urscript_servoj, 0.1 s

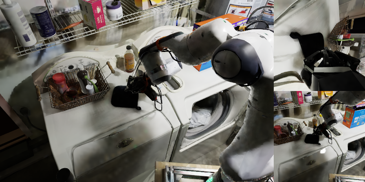R joints 22 20 20 -124 90 154 -35, 441 474 83, 6 75 -66, 9 65 75, 0. Camera -273 352 850, 68 6 -73, 8 -100 -1
servoj([0.3897, 0.3517, 0.3503, -2.1710, 1.5705, 2.6963, -0.6108])
rq_move(255)

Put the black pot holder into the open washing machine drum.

servoj([0.3974, 0.3482, 0.3451, -2.1783, 1.5366, 2.7183, -0.6139])
